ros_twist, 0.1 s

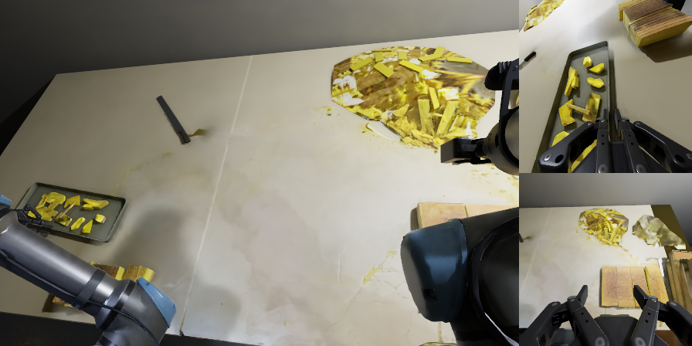R 377 -378 428, 49 2 -87, 0 -100 -2, 88. L 397 837 25, 14 -60 -79, -95 13 -27, 17. Camera 0 -199 937, 54 28 -79, 16 -96 -23

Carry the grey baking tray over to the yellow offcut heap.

right_twist: {linear: {x: 0.000, y: 0.000, z: 0.000}, angular: {x: 0.00, y: 0.00, z: 0.00}}
right_gripper: {position: 0.088}
left_twist: {linear: {x: 0.000, y: -0.003, z: -0.005}, angular: {x: 0.00, y: 0.00, z: 0.00}}
left_gripper: {position: 0.018}
